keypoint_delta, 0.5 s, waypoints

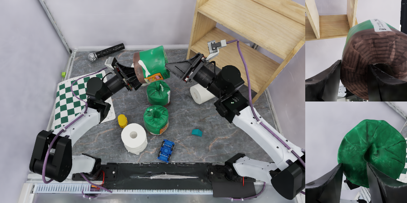R 44 538 444, -76 -18 63, 25 81 53, 38. L -52 616 473, 81 -21 55, -21 -98 -6, 37. Camera 951, -3 87 49, 100 3 0

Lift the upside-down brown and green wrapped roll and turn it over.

R506489497491487479493506496 L508505496516536489500464485
